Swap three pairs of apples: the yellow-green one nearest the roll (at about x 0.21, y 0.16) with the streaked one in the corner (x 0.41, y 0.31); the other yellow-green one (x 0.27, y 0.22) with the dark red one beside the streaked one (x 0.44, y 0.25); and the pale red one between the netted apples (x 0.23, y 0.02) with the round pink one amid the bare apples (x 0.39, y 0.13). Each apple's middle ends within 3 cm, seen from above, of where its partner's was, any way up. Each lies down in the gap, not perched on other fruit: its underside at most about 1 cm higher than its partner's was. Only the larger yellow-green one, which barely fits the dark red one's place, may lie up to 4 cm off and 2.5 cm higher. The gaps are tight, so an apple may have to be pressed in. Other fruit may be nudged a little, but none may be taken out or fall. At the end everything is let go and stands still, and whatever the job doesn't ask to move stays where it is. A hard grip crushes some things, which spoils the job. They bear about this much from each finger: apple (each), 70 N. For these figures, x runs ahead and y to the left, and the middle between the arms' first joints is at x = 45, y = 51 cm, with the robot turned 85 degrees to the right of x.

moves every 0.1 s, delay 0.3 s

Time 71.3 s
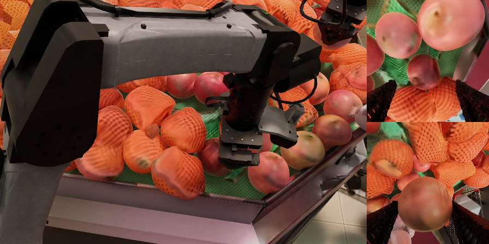C551 R574593385505595531555471578081 L517620329494599510489510401094

L488483502
L488483501
L488485501
L489491500
L490498498499499504500
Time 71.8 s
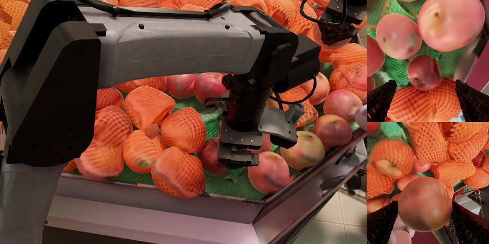C551 R574593385505595531555471578081 L517618330496599512489511401094

L492503497498500504500
L495504497499500503500
L498503498
L499503499
L501502500
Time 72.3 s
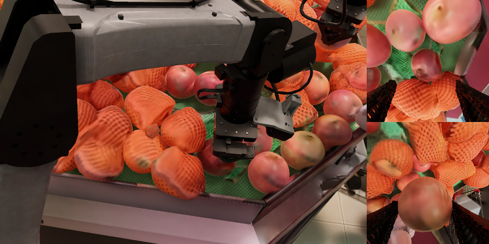C551 R574593385505595531555471578081 L514615330495599512489512401094

L501502500
L501502500
L501502500
L501502500
L501502500
L501502500
L501502500
L501502500
hold
L498511502
L495521504
L494530507
L497531513502500497500
L503527516503500495500
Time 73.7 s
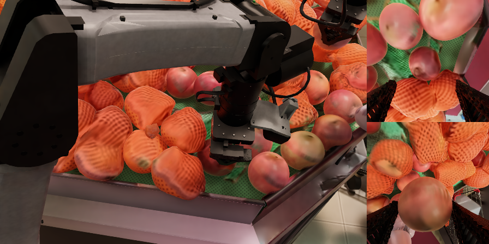C551 R574593385505595531555471578081 L511618329492599510489509401094

L507525515503500495500
L509524514503501495500
L508526512502501496500
L507521510502501497500
L506513508
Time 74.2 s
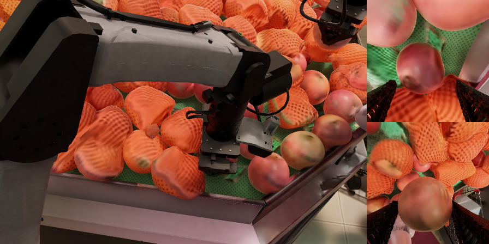C551 R574593385505595531555471578081 L509630331492599510490510401094

L504508507
L504506506
L503505506
L503505505
L502504504500500499493
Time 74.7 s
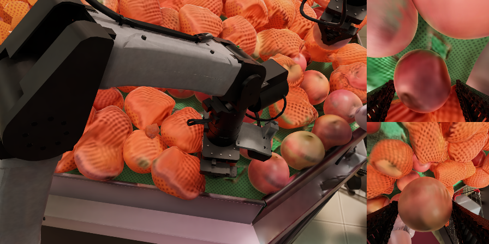C551 R574593385505595531555471578081 L509633332493599511489511401094

L502503503500500499493
L501502501500500500486
L501501500500500500486
L501500499500500500486
L501500499500500500493
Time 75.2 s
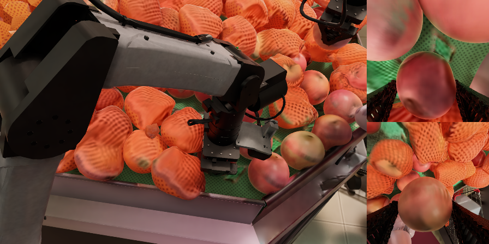C551 R574593385505595531555471578081 L510634333494599512490511401084

L501500500500500500493
L500500500500500500493
L501500499
hold
hold
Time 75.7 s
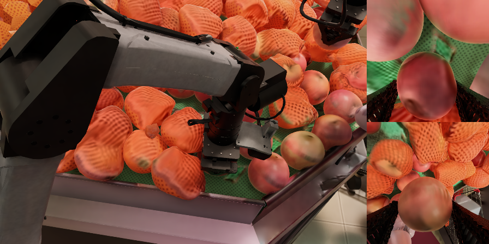C551 R574593385505595531555471578081 L510634333494599512489511401084

L504497501
L508495503
L512495505
L516495506
L518495507
L520495508501500497490
L519495508502500496490
L518496508503500495490
L517496508504499494490
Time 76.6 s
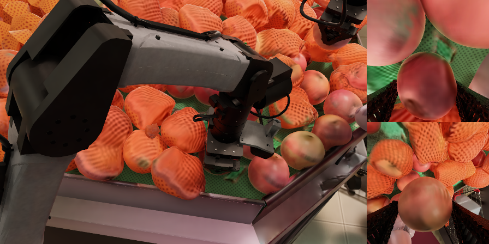C551 R574593385505595531555471578081 L511634334489599509489508401084

L518496508504499494490
L516488506504500494490
L514480504504500494490
L513469502504500492490
L512458501504500491490
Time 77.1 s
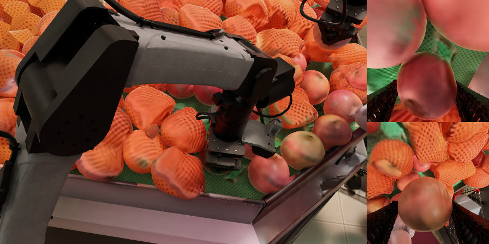C551 R574593385505595531555471578081 L511633334488599508489507401084

R494501490498501501490 L513445502504500488490
R489501480496501502490 L514432502505500486490
R482501468494501504490 L513422502505500484490
R483496476496501503490 L510427502506500485490
R480494471496502504490 L507424501506500485490
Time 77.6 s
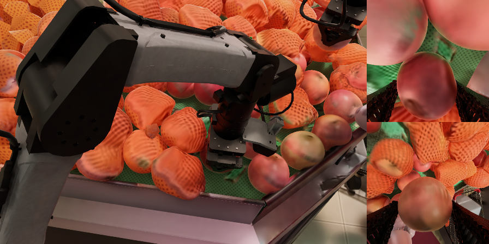C551 R574595382505596528555474579081 L512630334490599507489506401084

R478497467494502505490 L501423500506500485490
R475502457491503506490 L494423498505500486490
R473501455490503507490 L480429495503500488490
R472501453489503507490 L471435492501501489490
R472502453488503507490 L464440491500501488490
